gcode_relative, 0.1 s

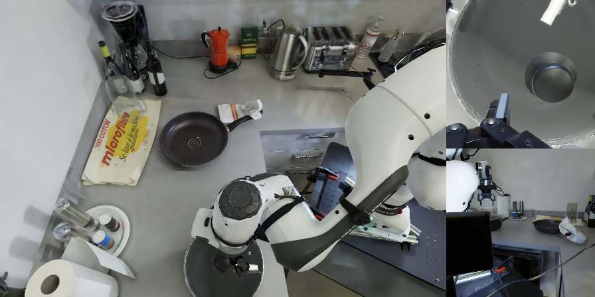R 376 422 209, 2 6 -100, -85 52 1, 88. Camera 319 554 921, 27 -51 -82, -89 -47 0

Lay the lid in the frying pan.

G91 G1 X0.0 Y0.0 Z0.0 A0.0 B-0.1 C0.2 S88.0
